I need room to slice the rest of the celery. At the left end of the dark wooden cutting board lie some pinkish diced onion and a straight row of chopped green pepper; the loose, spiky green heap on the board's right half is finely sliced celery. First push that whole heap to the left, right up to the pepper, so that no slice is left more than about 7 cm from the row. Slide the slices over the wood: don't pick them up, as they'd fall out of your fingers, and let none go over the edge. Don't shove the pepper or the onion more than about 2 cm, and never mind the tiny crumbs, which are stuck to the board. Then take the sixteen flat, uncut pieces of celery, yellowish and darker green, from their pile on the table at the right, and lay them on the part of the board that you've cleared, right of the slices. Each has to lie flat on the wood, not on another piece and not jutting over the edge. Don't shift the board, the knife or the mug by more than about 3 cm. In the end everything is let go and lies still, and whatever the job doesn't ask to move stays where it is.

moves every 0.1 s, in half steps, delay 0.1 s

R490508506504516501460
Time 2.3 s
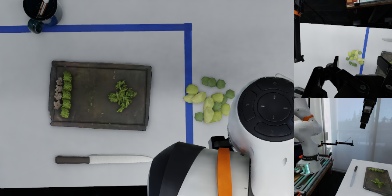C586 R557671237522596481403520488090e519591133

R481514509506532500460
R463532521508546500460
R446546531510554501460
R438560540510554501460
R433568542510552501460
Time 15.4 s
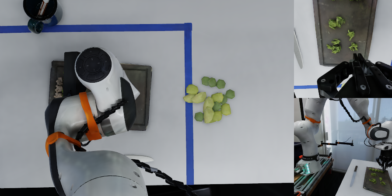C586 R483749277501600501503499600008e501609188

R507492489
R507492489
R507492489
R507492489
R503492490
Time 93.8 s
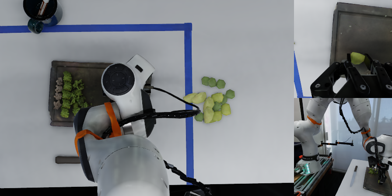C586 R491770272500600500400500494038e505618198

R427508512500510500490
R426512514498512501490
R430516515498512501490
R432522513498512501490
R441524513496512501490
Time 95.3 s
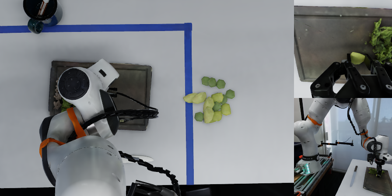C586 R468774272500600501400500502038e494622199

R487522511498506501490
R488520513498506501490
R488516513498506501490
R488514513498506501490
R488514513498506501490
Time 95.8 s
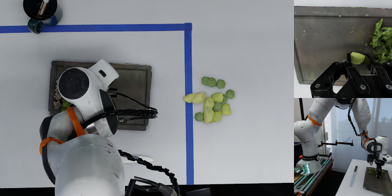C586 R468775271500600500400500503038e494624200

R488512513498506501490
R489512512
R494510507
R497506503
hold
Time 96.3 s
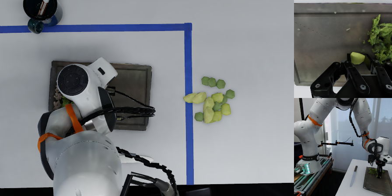C586 R466777273500600500400500505038e493625201

hold
hold
R503498497
R503498497
R501498496
R501498496
R501498496
R501498496
R501498496
R501498496
R501498496
R501498496
R501498496
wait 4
R501496498500500500514
R501496498500500500505
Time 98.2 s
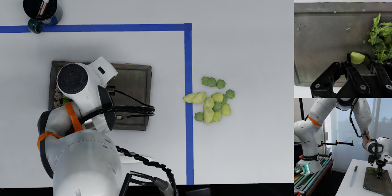C586 R466777273500600499400500505038e493626201

R501496498500500500505
R500496500
R499494502
R499494502
R499486502
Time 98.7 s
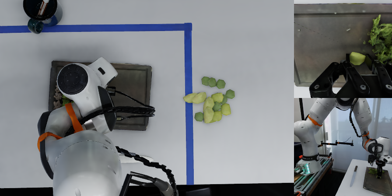C586 R466777273500600499400500505043e493625201

R500480500
R516464496500516500500
R531454492500532500500
R558456484500540500506
R578464479500544500506
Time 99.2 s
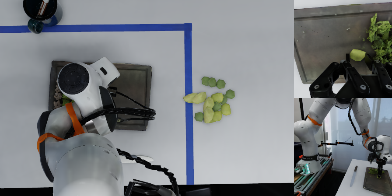C586 R469772273500600500401500514044e494622199

R570476477500536500500
R574488476500534500500
R578494477499532502500
R586498479501534502500
R594500481503536503500
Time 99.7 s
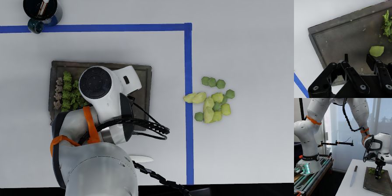C586 R483769269501600498407502536049e497617195

R598500482503536503500
R596498482504536501500
R593498483504536501500
R593496483504534501500
R591496485505534503500
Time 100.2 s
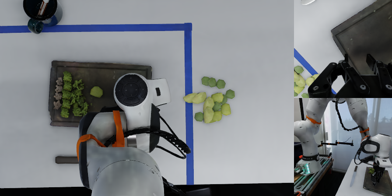C586 R502769264501600498418502557049e503614194

R593496485505534503500
R595498486504536501500
R595498486504536501500
R594498487504536501500
R594498487506534502500
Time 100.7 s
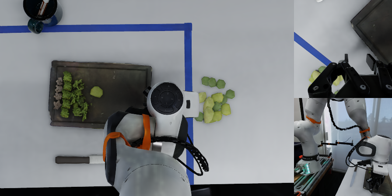C586 R520769260500600498432502574049e509612193

R596498488506534502500
R592498489504536499500
R583496491504536499500
R569496495504532499500
R550498499504524501500
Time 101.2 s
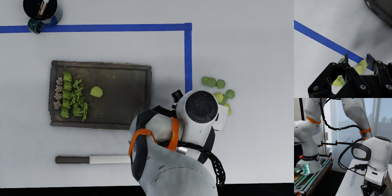C586 R537769256500600498451502587049e515611192

R541498500504524501500
R536498503504524501500
R534498503504522499500
R530500504504520499500
R528500503504518499500
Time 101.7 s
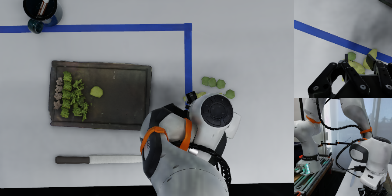C586 R544769254500600498465501593049e517611192

R521500506504512501500
R523500506504518501500
R525500507502526499500
R525500507502532499500
R519500507502522499500
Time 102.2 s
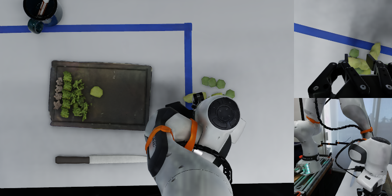C586 R547768253500600499477501597049e518611192

R512502509502512501500
R506502510502506501500
R504502509
R504502509
R504502509
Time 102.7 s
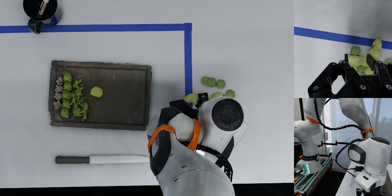C586 R548768253500600499484501599049e518611192

R504502509
R504502509
R504502509
R504502509
R504504507
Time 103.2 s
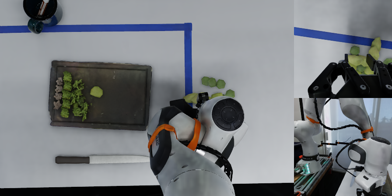C586 R548768253499600500485500599049e518611192

R503504505
R503506503
R502506501
R502506501
R500504500
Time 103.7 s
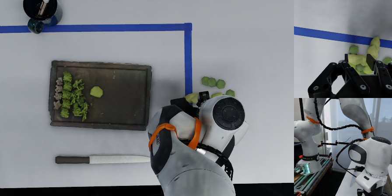C586 R549768254500600500485500599049e518612192

hold
hold
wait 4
R501516498500498500493
R499532498500498500493
R501532498500500500495
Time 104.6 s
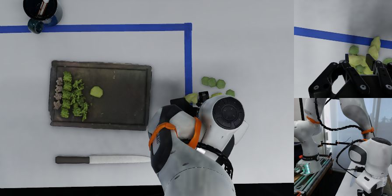C586 R549769254499600500484500599044e519612193

R502538501
R501536502
R501534502
R501528502
R503524503
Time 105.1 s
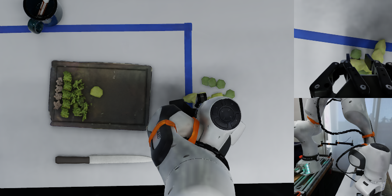C586 R548775253499600499485500599041e520616197

R503522505
R503520505
R501520502
R501518502
R501514502
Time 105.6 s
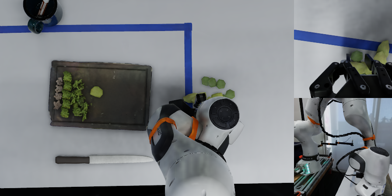C586 R548779253499600499485500599041e521618199

R501510502
R503506503
R501504502
hold
hold
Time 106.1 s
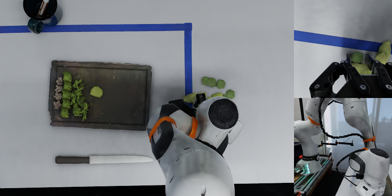C586 R548780254499600499485500599041e521620200

hold
R502502501
R502506501
R500510500501500498460
R500512500500500500460
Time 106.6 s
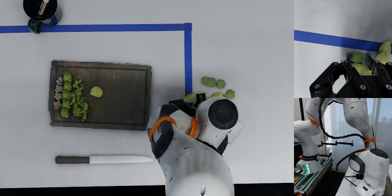C586 R549781254499600500484500599040e521620200

R500514500500500500462
R499512498500500500470e500508506
R499512498500500500470
R499510498500500500470
R499510498
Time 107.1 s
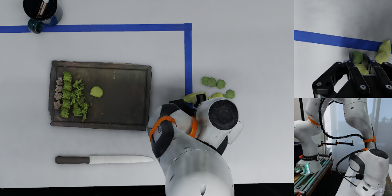C586 R549781254499600500485500599030e521620200

R499508498
R499506498
R499504498
R500500500
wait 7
R500490500
R500480500
R486462498498484499490
R470444496498468499490
R444436494498458499490
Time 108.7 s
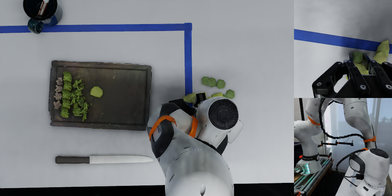C586 R548779256500600501479499598030e520619199

R422432484498456499490
R424440476496464499490
R417452468496466501490
R415462468496466501490
R414470467496464501490
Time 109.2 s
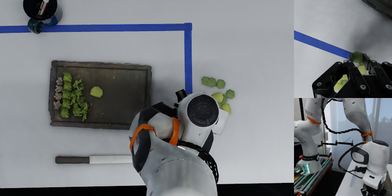C586 R535773257500600502458498591030e515614195

R407474469496464499490
R402478472496462499490
R403478475496464499490
R403480475498464499490
R405480475498464499490
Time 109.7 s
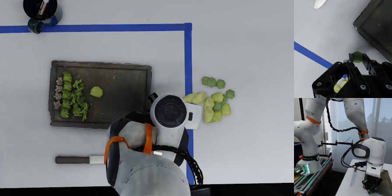C586 R518772256500600500439500579030e508613193

R409480476498464499490
R409482478498464499490
R409484478498462499490
R410484481500464500490
R409486483500464500490
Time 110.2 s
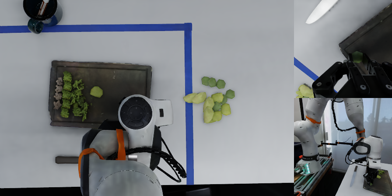C586 R499772254499600500423500564030e502612192

R408488486501462498490
R411490491501464498490
R409494493501460498490
R415500494499460498490
R433504495499464498490
